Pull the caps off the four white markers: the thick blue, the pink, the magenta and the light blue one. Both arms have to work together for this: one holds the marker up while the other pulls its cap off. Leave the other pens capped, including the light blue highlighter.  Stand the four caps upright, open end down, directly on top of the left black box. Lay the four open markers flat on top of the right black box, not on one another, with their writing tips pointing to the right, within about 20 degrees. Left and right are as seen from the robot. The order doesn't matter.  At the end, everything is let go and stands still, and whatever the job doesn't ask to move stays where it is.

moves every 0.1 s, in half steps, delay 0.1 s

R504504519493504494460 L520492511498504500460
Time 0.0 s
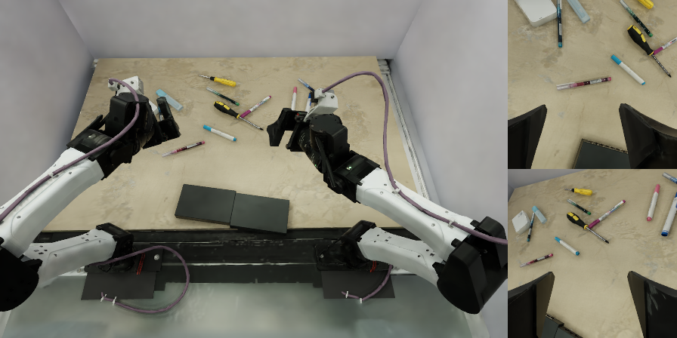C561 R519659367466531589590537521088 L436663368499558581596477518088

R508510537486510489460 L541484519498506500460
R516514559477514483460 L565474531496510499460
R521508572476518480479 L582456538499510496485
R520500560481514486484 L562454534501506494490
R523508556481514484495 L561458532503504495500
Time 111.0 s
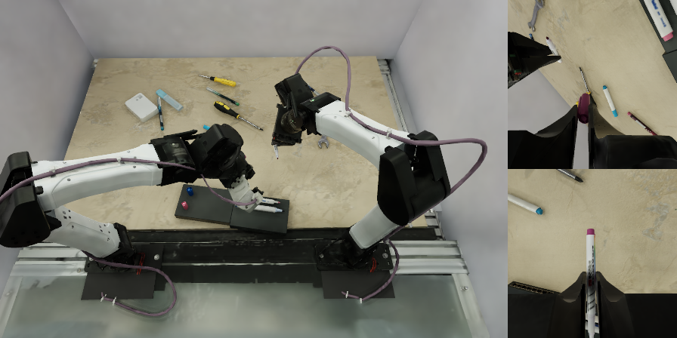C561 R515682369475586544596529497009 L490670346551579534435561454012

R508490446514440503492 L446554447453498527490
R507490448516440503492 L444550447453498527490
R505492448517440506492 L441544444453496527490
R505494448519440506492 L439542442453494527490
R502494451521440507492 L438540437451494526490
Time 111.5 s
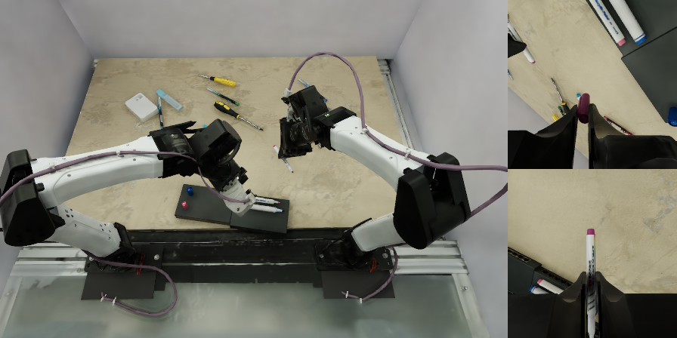C561 R519683359462584539592528529009 L484674340543589516430544444012

R500496451521440507492 L436536435451494526490
R500496453523440509492 L435532433451492526490
R500498455523442509492 L435528431451492526490
R498500454524442511492 L436526429449490526490
R495500456526442512492 L436526429449490526490
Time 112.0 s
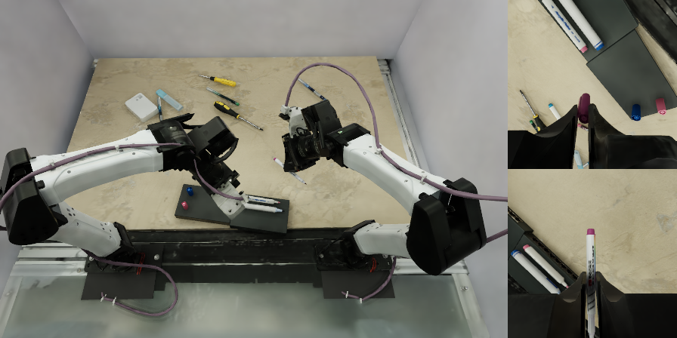C561 R521684351451580534579525556009 L478676333536593500428527437012

R493496468520456511492 L447524441460490522490
R490496471520458511492 L451526444463492521490
R489494475520462511492 L456526447465492519490
R491500474518464510492 L455528451467492519490
R493496478514470511492 L458532458471492518490
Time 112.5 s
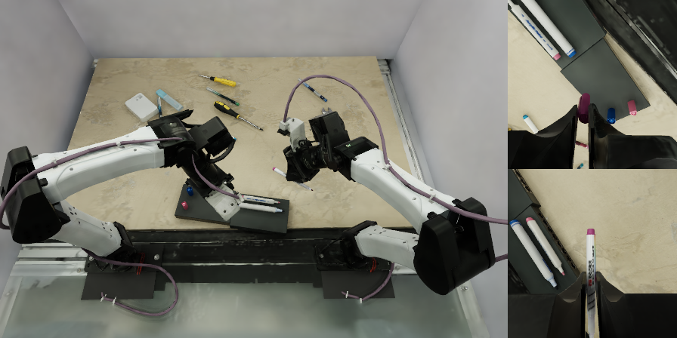C561 R522686345442576529563520575009 L474678327531594486428513432012

R489492483512476511492 L463536463476492517490
R488492487510480510492 L465540466480494518490
R489494485510480510492 L464544468480494518490
R489494485508482510492 L466546470482494517490
R491494486508484510492 L469542473485494513490
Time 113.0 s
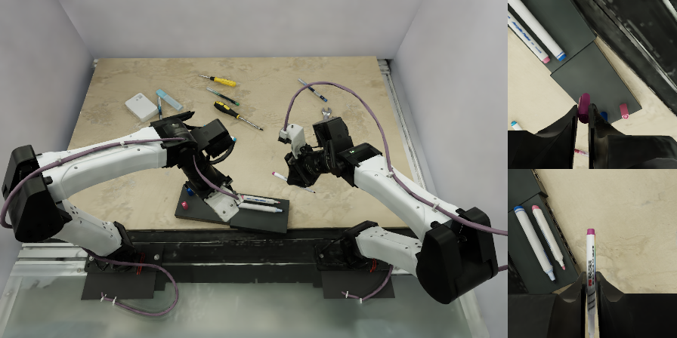C561 R522686342437573527554516582009 L473680325529594482428508431012

R490494490506488510492 L471534475485494513490
R490494492504490509492 L473528476485494511490
R489492494502492509492 L475522476485494511490
R491492494502492509492 L473522476485494511490
R491492494502494509492 L473522476485494513490
